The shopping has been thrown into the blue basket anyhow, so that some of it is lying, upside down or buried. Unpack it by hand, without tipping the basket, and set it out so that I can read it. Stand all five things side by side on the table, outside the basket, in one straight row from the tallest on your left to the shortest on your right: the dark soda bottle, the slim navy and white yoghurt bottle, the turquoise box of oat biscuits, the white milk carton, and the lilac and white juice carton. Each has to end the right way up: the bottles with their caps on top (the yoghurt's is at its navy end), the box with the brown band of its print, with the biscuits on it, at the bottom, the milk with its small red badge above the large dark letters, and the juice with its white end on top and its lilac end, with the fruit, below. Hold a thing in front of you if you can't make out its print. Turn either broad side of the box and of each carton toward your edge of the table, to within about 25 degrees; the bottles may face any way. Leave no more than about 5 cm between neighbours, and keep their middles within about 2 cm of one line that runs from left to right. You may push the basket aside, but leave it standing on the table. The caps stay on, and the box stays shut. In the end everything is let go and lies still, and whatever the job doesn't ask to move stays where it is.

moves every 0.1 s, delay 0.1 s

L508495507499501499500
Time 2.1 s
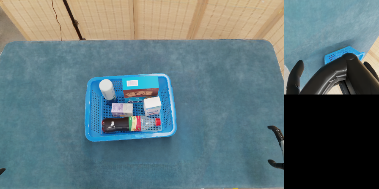C567 R601662276457582538493455589102e610587199 L384657269549574546490453588100e371585197

L516489514
L522490521498504497500
L525496524496506495500
L526499525495506495500
L526500525495506494500
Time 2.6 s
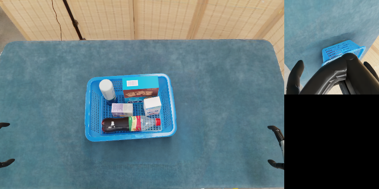C567 R601662276457582538493455589102e610587199 L392654276554574541492457590100e371581202

L526501525495506494500
L526502525495506495500
L527501525495506495500
L527500525495506495500
L527500525495506495492
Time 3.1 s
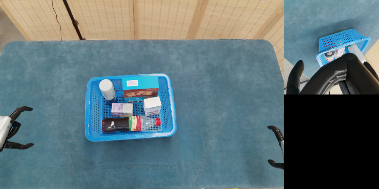C567 R601662276457582538493455589102e610587199 L407655290566570527498466594100e373577214

L526501525495506495492
L526500525494505495495
L527500525494505495500
L527500525495505495500
L526501525495505496500
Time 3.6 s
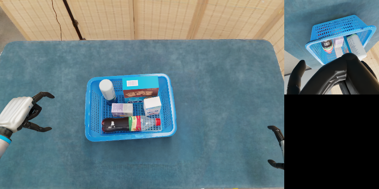C567 R601662276457582538493455589102e610587199 L420655303575565513504476597092e377575224

L528501524495505496500
L528500525495504495500
L528500524494504495500
L528500524494504496500
L528500524495503496500
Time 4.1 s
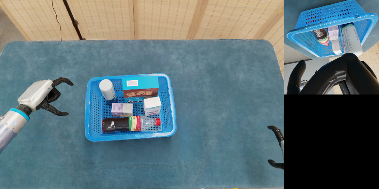C567 R601662276457582538493455589102e610587199 L432655314580560502509484598092e382575234

L528500524495503496500
L528499523494503496500
L528498523494503497500
L518499513497502499500
L515500511497501499500
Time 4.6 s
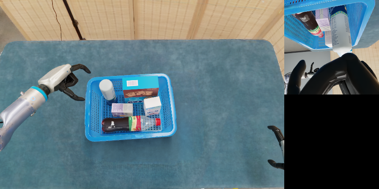C567 R601662276457582538493455589102e610587199 L446654327584553493513493599092e389578244

L515502513495501498500
L513500510498502499500
L510503506499501500500
L511506506498501500500
L511505505498501500500
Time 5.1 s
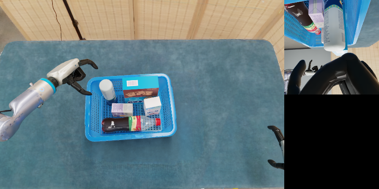C567 R601662276457582538493455589102e610587199 L452655332586551489514498599092e393580247

L507506503
L505507502
L504508500
L504505500
L504505500
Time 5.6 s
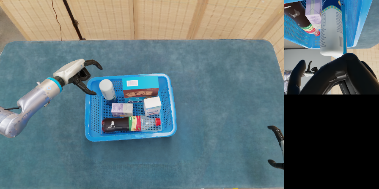C567 R601662276457582538493455589102e610587199 L455658333585551488514499599092e395582250

L503506501
L502506500
L502503500
hold
hold
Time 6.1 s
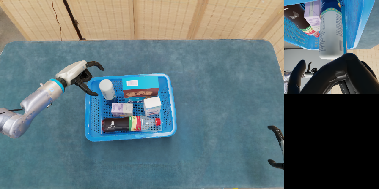C567 R601662276457582538493455589102e610587199 L456660333585551488514499599092e396584251

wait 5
L504510500
L507521499
L509523497
L507519498
L505514500
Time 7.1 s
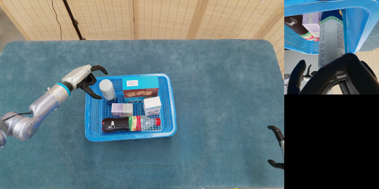C567 R601662276457582538493455589102e610587199 L458668333585551488515499599092e398589252

L505513499
L504511500499500499474
L503509499499500499474
L501505499500500501460
L500502500500500500460
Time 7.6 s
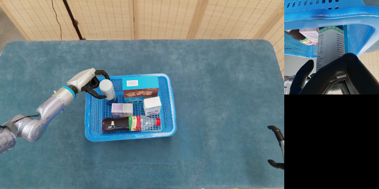C567 R601662276457582538493455589102e610587199 L460673332586550488515500599064e400594253

L501500500500500499460
L500500500500500500460
L500500500500500500460
L500494500
L500487499
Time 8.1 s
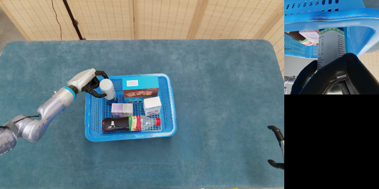C567 R601662276457582538493455589102e610587199 L461674332586550488514500599047e399594253

L499472496507503502490
L498460493514506505490
L496461491517506505490
L494467489517506506490
L496483493510504503490
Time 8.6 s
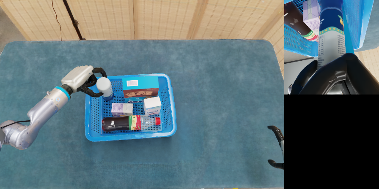C567 R601662276457582538493455589102e610587199 L460660328580559490524484596047e396585250

L499491500504501500490
L499497502
L500497501
L501497501
L501497501
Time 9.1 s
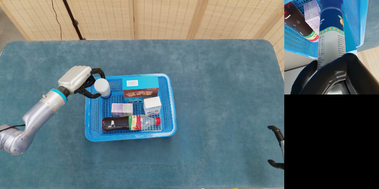C567 R601662276457582538493455589102e610587199 L459658327578562492527479594047e394584249

L500498501
hold
hold
L499494497503501501490
L498490494507503503490
L496485488512505506490
